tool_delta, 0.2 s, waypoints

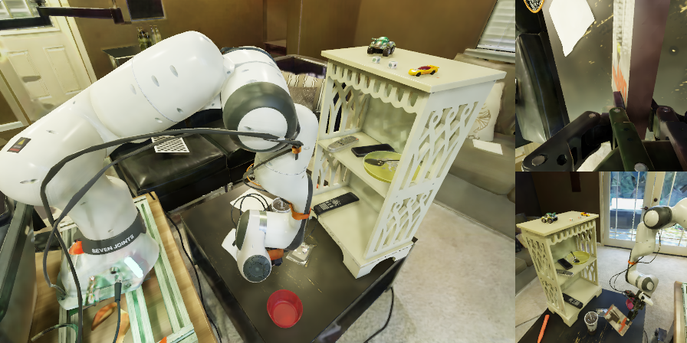R -61 767 614, -15 64 76, 16 77 -62, 19. Camera 912, -1 59 81, 100 2 0

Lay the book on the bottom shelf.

R585483475503530520481
